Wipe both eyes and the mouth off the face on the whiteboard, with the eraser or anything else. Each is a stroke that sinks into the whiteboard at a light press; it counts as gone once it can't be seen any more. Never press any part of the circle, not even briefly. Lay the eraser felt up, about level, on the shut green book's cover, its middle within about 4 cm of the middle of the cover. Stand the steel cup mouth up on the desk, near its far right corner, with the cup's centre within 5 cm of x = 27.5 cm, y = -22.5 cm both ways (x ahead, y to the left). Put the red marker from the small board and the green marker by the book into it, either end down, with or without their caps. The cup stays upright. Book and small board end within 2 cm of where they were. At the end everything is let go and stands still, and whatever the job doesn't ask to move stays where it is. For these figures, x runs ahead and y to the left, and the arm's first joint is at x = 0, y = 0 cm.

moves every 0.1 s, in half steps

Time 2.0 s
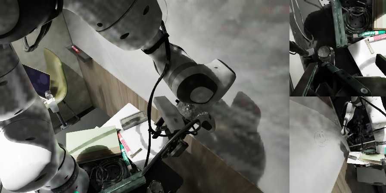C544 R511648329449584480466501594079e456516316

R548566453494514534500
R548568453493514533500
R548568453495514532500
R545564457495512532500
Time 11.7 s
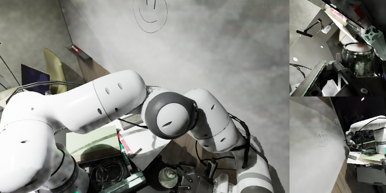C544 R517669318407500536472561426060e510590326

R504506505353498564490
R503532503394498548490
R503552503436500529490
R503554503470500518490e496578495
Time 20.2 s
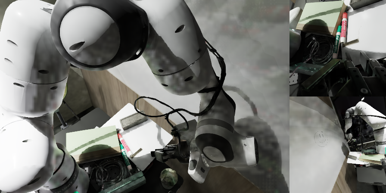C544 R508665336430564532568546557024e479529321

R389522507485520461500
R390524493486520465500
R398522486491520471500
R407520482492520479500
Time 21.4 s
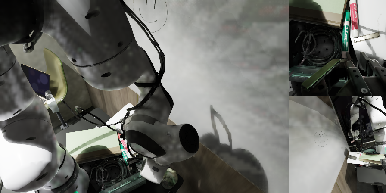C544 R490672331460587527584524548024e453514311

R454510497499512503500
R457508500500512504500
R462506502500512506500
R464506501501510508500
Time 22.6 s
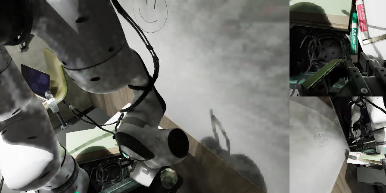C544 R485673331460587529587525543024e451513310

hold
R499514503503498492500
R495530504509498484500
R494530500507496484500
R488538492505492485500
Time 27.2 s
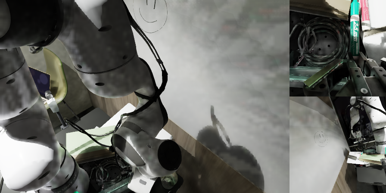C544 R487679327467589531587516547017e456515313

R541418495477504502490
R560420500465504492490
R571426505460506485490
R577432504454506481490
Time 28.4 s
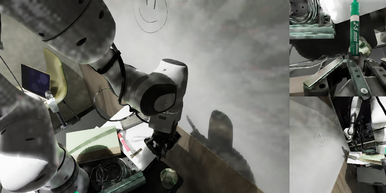C544 R515653325495595469592516535017e438511307

R555468476444502477490
R555472476444502477490
R554474479444502477490
R554474483444502477490
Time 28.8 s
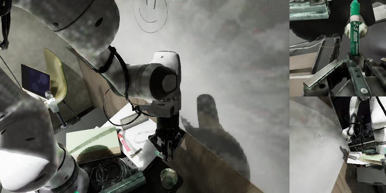C544 R520648321505584446594514531017e441511311

R555474487443500475490
R543484496459500482490
R533496502474500489490
R526502505484500493490
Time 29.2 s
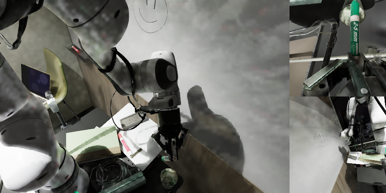C544 R524645319511574433595512529017e445512316

R520500503488500496490
R519500504490500495490
R517500504492498497490
R513502506492498497490
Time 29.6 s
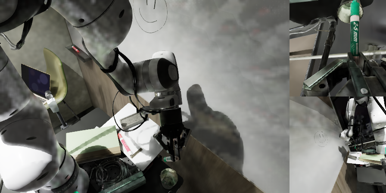C544 R526645319512571431595511528017e447513317

R508502503
R503502503
hold
hold
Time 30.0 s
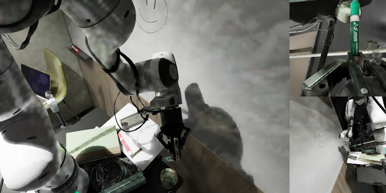C544 R527645320513570429595511528017e449514319

hold
R499498496
R499498496
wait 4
R501496474494500496490
R503494447484500491490
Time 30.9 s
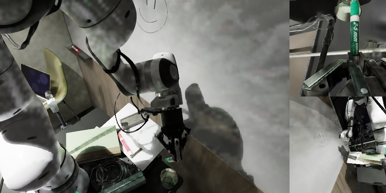C544 R528645318514568428595511528017e449514319

R502508433480500488490
R497526431478502487490
R491554454486502492490
R489574476490502497490
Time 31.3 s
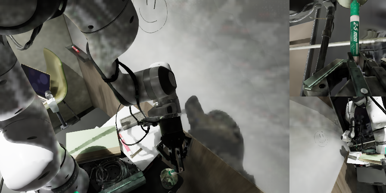C544 R528647310518560422596508528017e452514319

R493568492
R494570502
R498566507
R500560511
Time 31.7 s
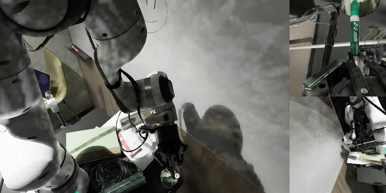C544 R526654308517558420596508527017e458517323

R502552510
R502548510
R501544508
R499542509
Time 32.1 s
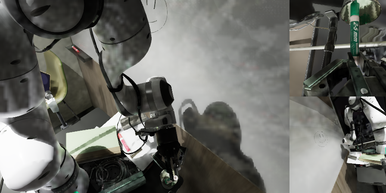C544 R525659308517558420596508527017e461519325

R498540507
R498538507
R498538507
R500534506
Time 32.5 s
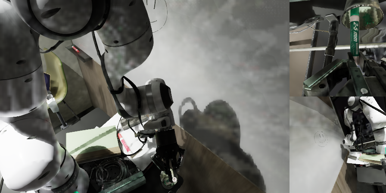C544 R525661308517557420596508527017e463520327

R500530506
R503524507
R503522507
R503520507
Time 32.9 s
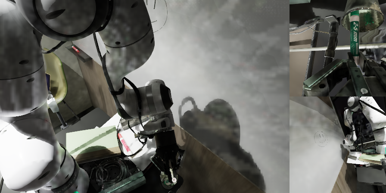C544 R525663308517558420596508527017e464521327

R502520506
R501518504
R501512502
R502508499
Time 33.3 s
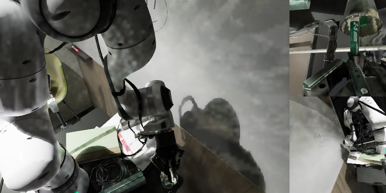C544 R525665309517559421596508527017e465521328

hold
hold
hold
hold
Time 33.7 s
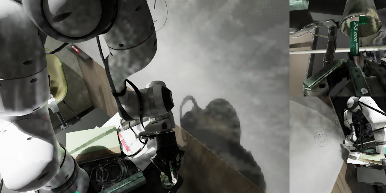C544 R525665309517559421596508527017e466521328

hold
hold
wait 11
R497498499500500500523
R497498499500500500523
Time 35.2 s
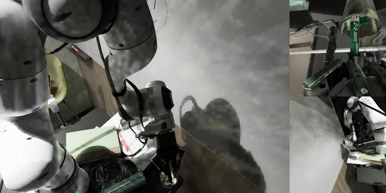C544 R525665309517559421596508527020e466521328

R497498499500500500523
R497498499500500500516
R497498499500500500507
hold
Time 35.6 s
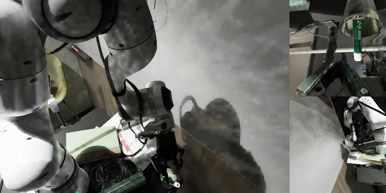C544 R525665309517559421596508527040e465521328

hold
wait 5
R494476524510500505500
R488454547520498507500
R480456564534498515485
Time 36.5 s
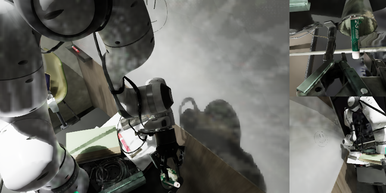C544 R525663312517563424596508528039e462520326

R473464568545496521485
R470480561551496525487
R467494554553496527500
R468504549553496527500
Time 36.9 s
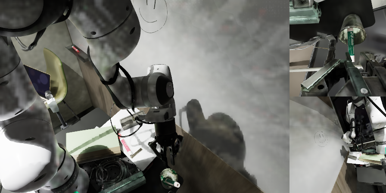C544 R522660322511580442594510532024e452514319

R468508549553494527500
R468510549552494525500
R468510549552494525500
R465510548552494525500
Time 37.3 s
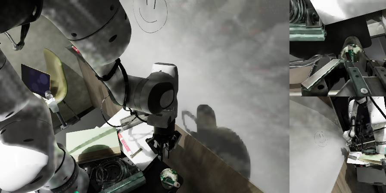C544 R517661330502594465592512537024e447513314

R462510547552494525500
R456512543552494523500
R454512542552494523500
R446514538552494523500
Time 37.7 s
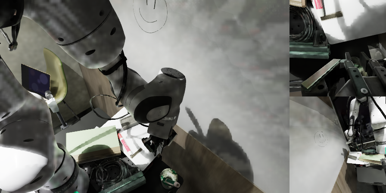C544 R511663336490599490590513542024e444512311

R440514538552494523500
R433514537553494520500
R428516535553494520500
R426514531550494519500
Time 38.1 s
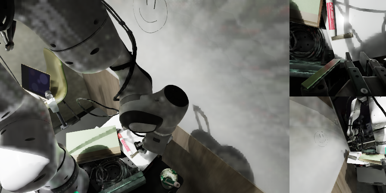C544 R501666340479597515587511548024e443512310

R434512528543494518500
R442508527538494515500
R460504524527496513500
R468502523524498512500
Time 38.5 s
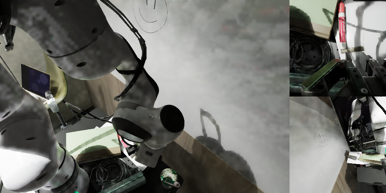C544 R492668342473591530585508552024e443512309

R472502522521498511500
R474504521520498512500
R477506518519500510500
R481508516517500511500
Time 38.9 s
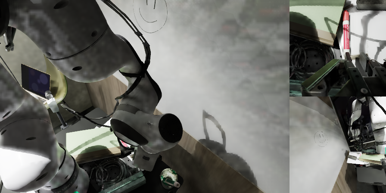C544 R488668343470588537584507553024e444512308

R481508516516500509500
R482510515514500509500
R484508515514500509500
R492506512510500509500
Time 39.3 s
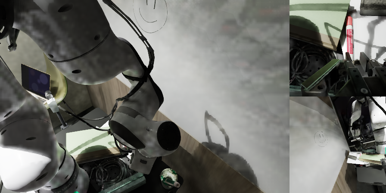C544 R485668344467585541584506554024e445512309

R497506510507502508500
R502504510507502506500
R504504511506502504500
R504504511506502504500
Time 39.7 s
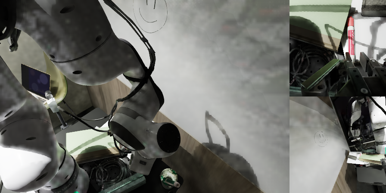C544 R485668344467584542584506554024e446512309

R505504509506502504500
R505504509
R507504506
R506502504
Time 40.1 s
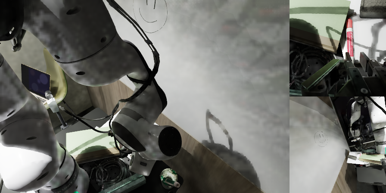C544 R485669345466583544584506554024e447512310

R503502503
hold
hold
hold
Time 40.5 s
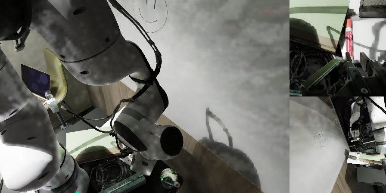C544 R485669345465583544584506554024e449513311

hold
hold
hold
hold
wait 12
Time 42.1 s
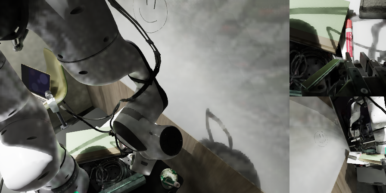C544 R485669345465583544584506554024e448513310

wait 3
R495514504504500494500
R487528510508502486500
R488528507506500487500
R482538503501498487500
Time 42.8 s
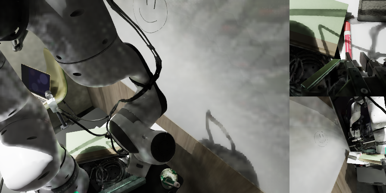C544 R484670347470581550585499552024e448513311

R486540501499496487500
R488540502498496490500
R491542499495496493500
R496542495494496496500
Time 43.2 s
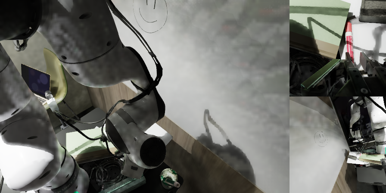C544 R482673348475581553585493552024e450513313

R498540494493496498500
R500540494493496498500
R505540496493496498500
R507542495491496499500
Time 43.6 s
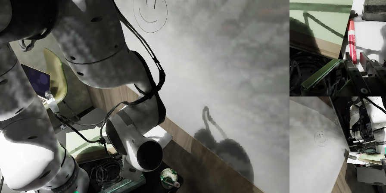C544 R481676348475581553586492551024e453514315

R507536495491494499500
R507532495492494501500
R507526495492496501500
R506522498493496498500
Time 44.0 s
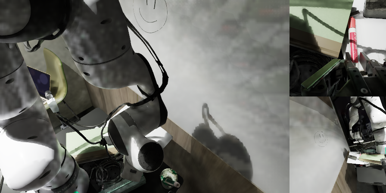C544 R481678348475581553585493552024e456515317

R506520498493496498500
R504518499493496498500
R503518497494496500500
R501514497
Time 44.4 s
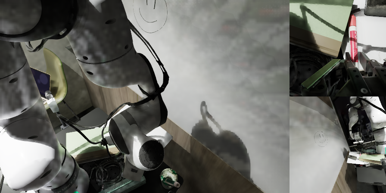C544 R482679348474582550584494553024e457516319

R501510497
R501504497
hold
R502496499
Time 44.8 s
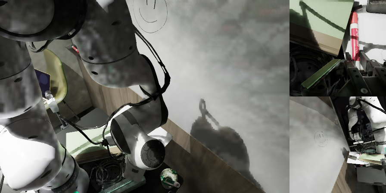C544 R482681348474583549584495554024e459517320

R501494502
R501494502
R500494500
R500494500
R500494500
R500494500
R500496500
R500496500
hold
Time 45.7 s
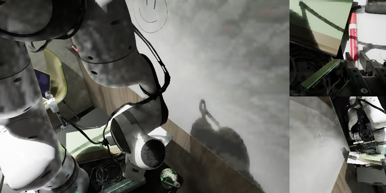C544 R482680348474583549584494554024e459517320

hold
R497498497
R497500497
hold
hold
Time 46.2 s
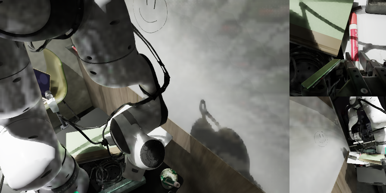C544 R482680348474583550584494554024e458517320

hold
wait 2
R500500500500500500475
R500500500500500500475
R500500500500500500478
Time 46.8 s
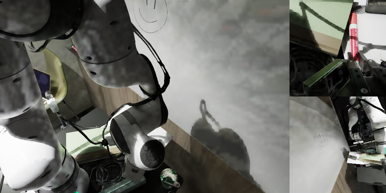C544 R482680348474583550584494553017e458516319

R500500500500500500484
R500500500500500500484
R500500500500500500484
R500500500
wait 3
R503484503
R506468504
R524442506496500506490
R540422508493502509490
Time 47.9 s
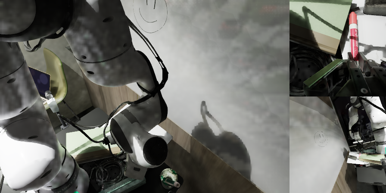C544 R484677347473584548583496555017e455515317

R563412503482500503490
R581410499473500498490
R586422488463498488490
R586436479457496482490
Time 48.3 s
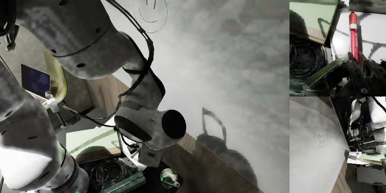C544 R495665345474590535582501557017e443512309

R583450472453494478490
R581458471452494476490
R579462471451494474490
R577464472451494474490
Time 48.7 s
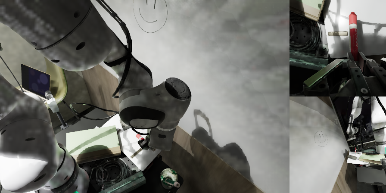C544 R507658340486598511580505560016e437511306

R572466474451494474490
R570468477451492474490
R562470478451492474490
R559472479452492476490
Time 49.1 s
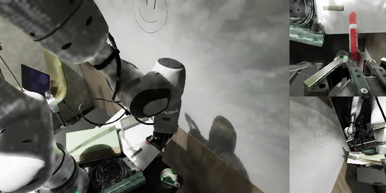C544 R516654335501599487577508563016e435511308

R552474480450492476490
R550476480450494476490
R537484490461496483490
R536488493464496484490
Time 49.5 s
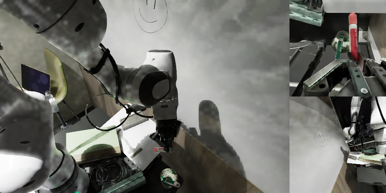C544 R521650331512594468576512564016e434511310

R535492495466496485490
R535494495466496485490
R529498502477496490490
R527500504479496491490
